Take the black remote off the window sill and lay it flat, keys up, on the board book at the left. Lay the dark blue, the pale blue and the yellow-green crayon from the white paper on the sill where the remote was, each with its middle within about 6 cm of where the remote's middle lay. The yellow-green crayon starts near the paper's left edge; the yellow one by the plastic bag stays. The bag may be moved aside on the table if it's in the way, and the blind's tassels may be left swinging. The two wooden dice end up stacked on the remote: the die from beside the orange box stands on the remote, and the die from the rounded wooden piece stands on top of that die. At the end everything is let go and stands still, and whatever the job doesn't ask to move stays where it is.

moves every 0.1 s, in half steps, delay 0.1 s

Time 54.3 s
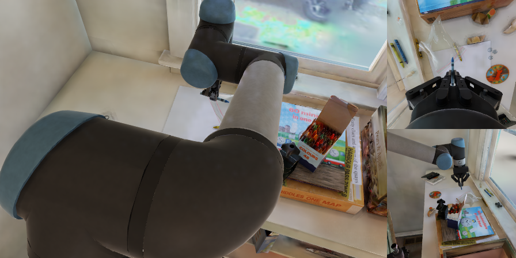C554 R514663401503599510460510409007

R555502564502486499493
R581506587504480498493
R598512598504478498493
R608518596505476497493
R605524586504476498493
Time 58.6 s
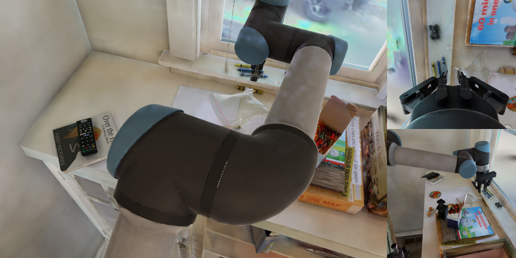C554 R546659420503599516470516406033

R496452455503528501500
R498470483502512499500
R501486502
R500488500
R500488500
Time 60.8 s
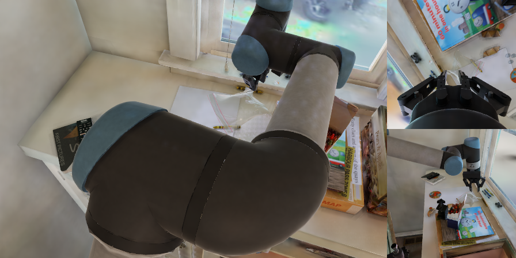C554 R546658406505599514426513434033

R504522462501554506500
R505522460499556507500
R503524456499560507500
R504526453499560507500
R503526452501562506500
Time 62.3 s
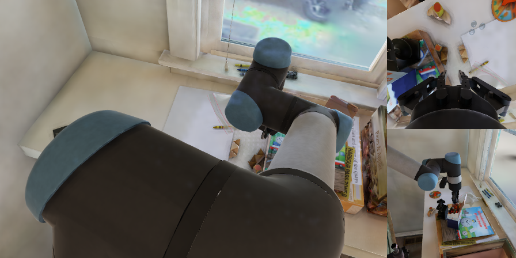C554 R544674373506600505426501567033

R493522450501554502500
R492520453501552502500
R493520454499550503500
R492518457501546502500
R494516461501542502500
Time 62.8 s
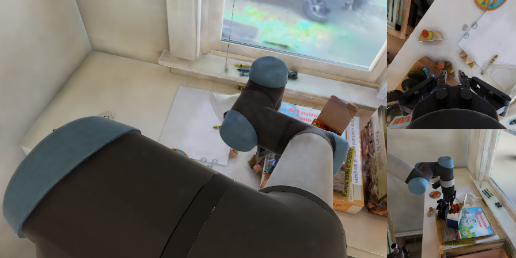C554 R542678363507600503459500591033

R494514465500538500500
R496512469500534500500
R496512473500528500500
R496510478500522500500
R496508484500516500500
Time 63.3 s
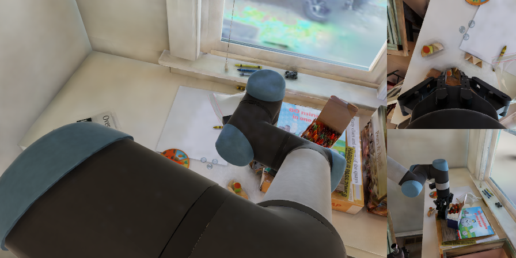C554 R541680357507600501481500598033

R499504489500510500500
R502502495
hold
hold
hold
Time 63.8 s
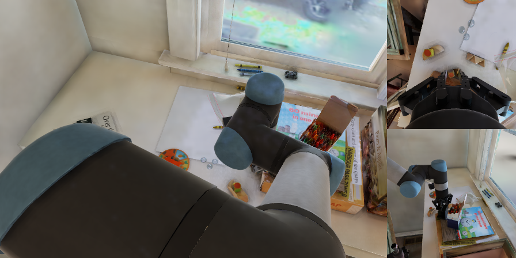C554 R540681355507600501487500599033

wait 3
R502502499500500500470
R504502498500500500470
R504502498500502500470
R504502498500502500484
R504502498
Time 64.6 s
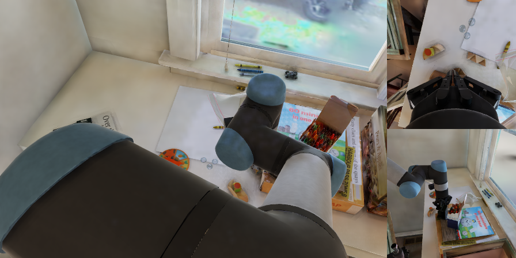C554 R541681355507600501488500599003

R505502497
R505502497
R505502497498502501497
R504502498
R502504499
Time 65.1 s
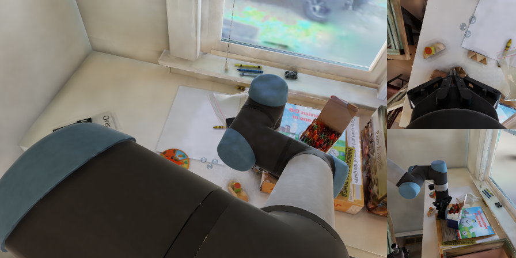C554 R542681354507600500489500599001

R502508499
R502510499
R502510499
R502510499
R502512499
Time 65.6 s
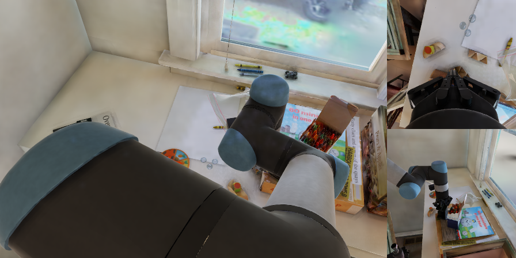C554 R543682354507600501489500599001

R500512500
R499512498
R499510498
R499510498
R500508500
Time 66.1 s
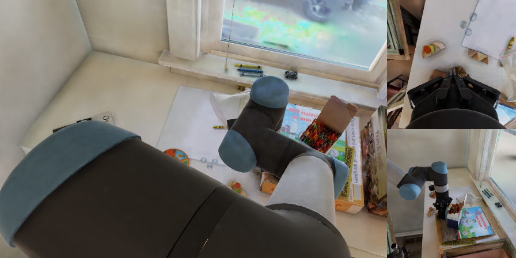C554 R543683354507600501489500599001

R500508500
R499508498
R499508498
R500506500
R500506500
R500504500
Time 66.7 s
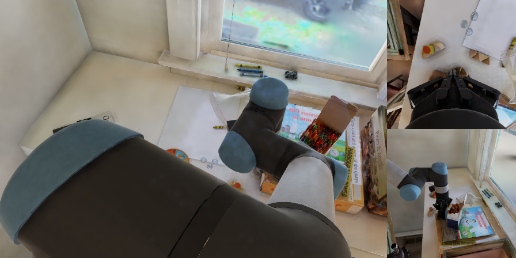C554 R543684354507600500489501599001

R500504500
R500500500
hold
R499498498
hold
R500500500
R500502500
R491502496
R484502490
R476502487
R476502487
R473502487
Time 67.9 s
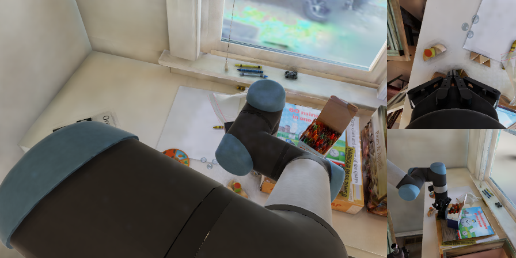C554 R540684353507600501489500599001

R473502487
R479502490
R480502492
R479502490
R479502490
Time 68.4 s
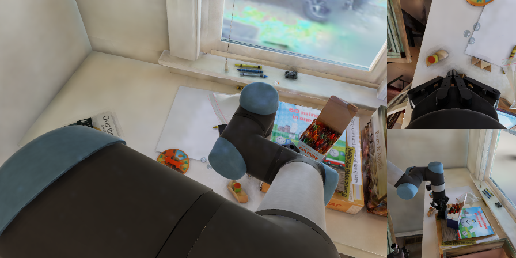C554 R537684351507600500489500599001

R479502490
R480502492
R479502490
R483502493
R488494495
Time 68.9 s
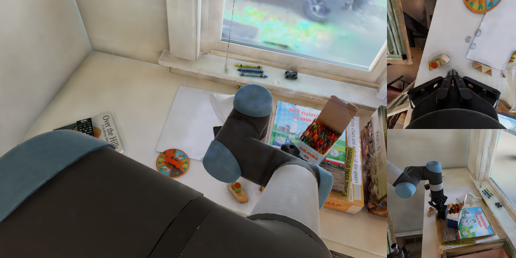C554 R534684350507600500489500599001

R492486497
R503478501500484500532
R512472505500468500532
R510478506500472500532
R504486503500488500520
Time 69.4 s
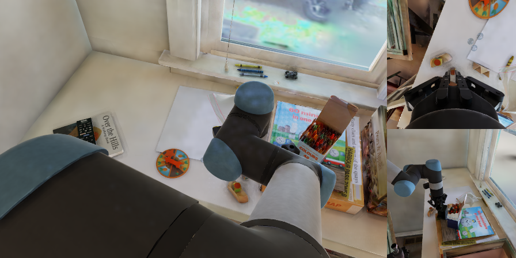C554 R535681350507600501475501597026

R499494503502500499508
R499494503
R499494503
R498494501
R498496501
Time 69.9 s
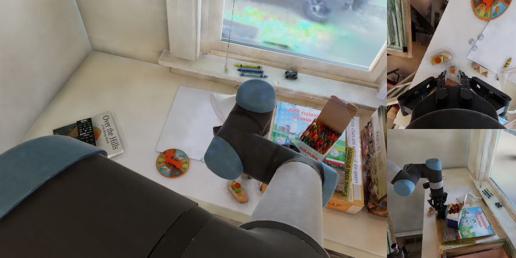C554 R535680350507600501475501597033

hold
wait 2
R500508500501492502500
R499518498501482502500
R502526499501476502500
R502528499500476500500
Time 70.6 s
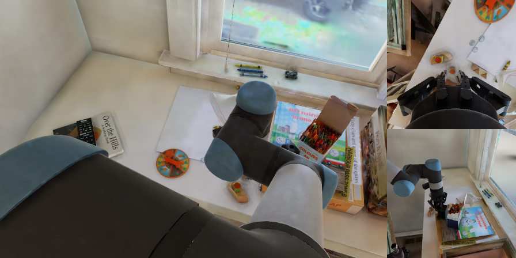C554 R535682350506600503467500594033

R502530499498486501500
R502532499498494501500
R502524499
R502516499
R501510497
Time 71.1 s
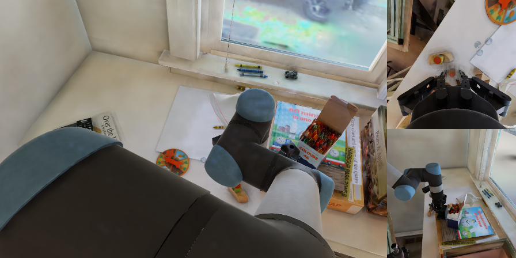C554 R535686350506600503461500592033

R501510497
R502508499
R502506499
R502506499500500500467
R502504499500500500467
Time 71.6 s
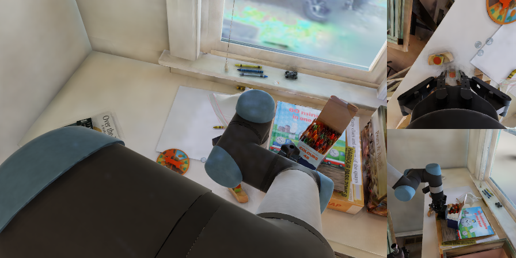C554 R535687350506600503461500592033

R502504499500500500467
R502502499498500501481
R501502497498500501482
R499502498500500500482
R499502498500500500482
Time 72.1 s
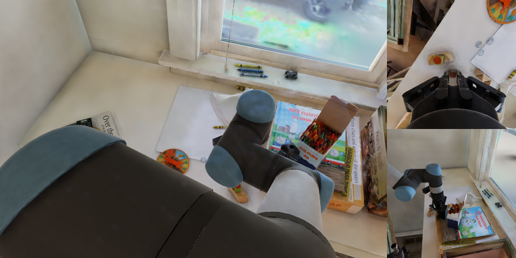C554 R535687350506600503461500592018

hold
hold
hold
hold
R499482498
R497464499
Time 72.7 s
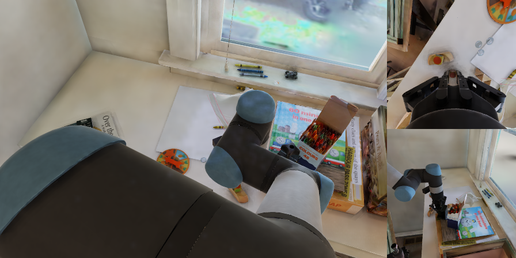C554 R535687350506600503461500592018

R480434505
R465416511
R438404520502490499490
R422406523502480499490
R419418525502474499490
